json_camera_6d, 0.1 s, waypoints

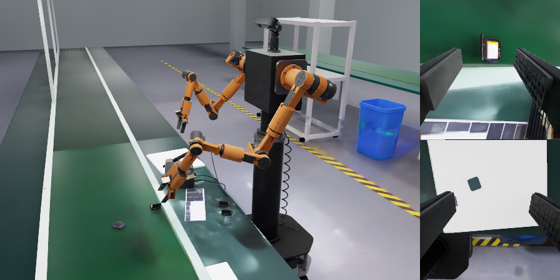R -177 -54 2266, -23 94 23, -33 -30 89, 72. L -215 249 1721, -49 65 58, -32 -76 57, 55. Camera 912, 0 -94 -34
{"right": {"position": [-0.177, -0.054, 2.266], "rotation": [-0.914, -0.131, -0.384, -0.332, -0.302, 0.894], "gripper": 0.072}, "left": {"position": [-0.215, 0.249, 1.721], "rotation": [-0.811, -0.098, -0.577, -0.315, -0.757, 0.572], "gripper": 0.055}}

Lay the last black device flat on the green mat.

{"right": {"position": [-0.175, -0.052, 2.265], "rotation": [-0.914, -0.129, -0.384, -0.332, -0.301, 0.894], "gripper": 0.072}, "left": {"position": [-0.220, 0.261, 1.726], "rotation": [-0.813, -0.103, -0.573, -0.308, -0.758, 0.575], "gripper": 0.025}}
